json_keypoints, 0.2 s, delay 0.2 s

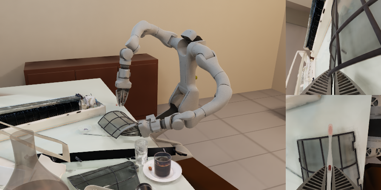R 537 102 140, 16 11 -98, -99 -2 -16, 10. L 596 331 54, 85 -44 -29, -36 -7 -93, 5. Camera 963 1684 803, -32 -88 -34, -94 34 0
{"right": {"points": [518.4, 89.6, 257.8, 552.3, 102.7, 142.4, 522.6, 102.1, 137.5]}, "left": {"points": [493.9, 384.0, 88.6, 591.2, 330.1, 42.0, 600.0, 331.7, 65.1]}}

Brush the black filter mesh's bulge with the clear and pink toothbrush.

{"right": {"points": [520.6, 67.9, 259.7, 547.0, 77.5, 142.6, 527.2, 77.1, 139.8]}, "left": {"points": [462.3, 377.8, 81.8, 566.9, 338.7, 36.8, 573.9, 341.1, 55.4]}}
